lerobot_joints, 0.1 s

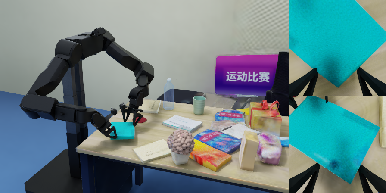R joints 11 50 2 -100 -42 44 44, 307 -317 57, 37 47 -80, 79 -61 1, 77. L joints 56 -1 -85 71 50 -43 -59, 342 -148 56, -14 -33 -93, -92 40 -1, 75. Camera 977 -1674 820, -31 88 -34, 94 34 0
{"right_j1.pos": 11.0, "right_j2.pos": 50.0, "right_j3.pos": 1.5, "right_j4.pos": -99.5, "right_j5.pos": -42.3, "right_j6.pos": 44.3, "right_j7.pos": 44.2, "right_grip.pos": 77, "left_j1.pos": 56.3, "left_j2.pos": -1.0, "left_j3.pos": -84.6, "left_j4.pos": 70.9, "left_j5.pos": 49.8, "left_j6.pos": -42.6, "left_j7.pos": -59.4, "left_grip.pos": 75}

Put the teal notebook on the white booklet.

{"right_j1.pos": 8.1, "right_j2.pos": 48.5, "right_j3.pos": 3.6, "right_j4.pos": -99.9, "right_j5.pos": -42.8, "right_j6.pos": 43.6, "right_j7.pos": 45.9, "right_grip.pos": 75, "left_j1.pos": 57.3, "left_j2.pos": -1.5, "left_j3.pos": -84.1, "left_j4.pos": 69.7, "left_j5.pos": 49.9, "left_j6.pos": -44.5, "left_j7.pos": -57.8, "left_grip.pos": 73}
